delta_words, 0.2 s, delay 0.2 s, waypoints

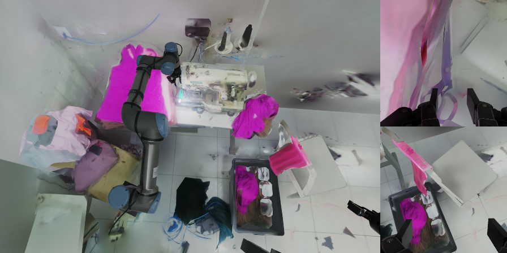R 709 915 -1, 18 88 44, 92 1 -40, 88. L -88 1246 827, 8 99 -15, 89 0 46, 37. Camera 1325, 0 93 37, 100 0 0

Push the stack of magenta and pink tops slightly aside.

L right 11 down 25 near 3 tipnear 3 ccw 2 tipleft 2 open 1
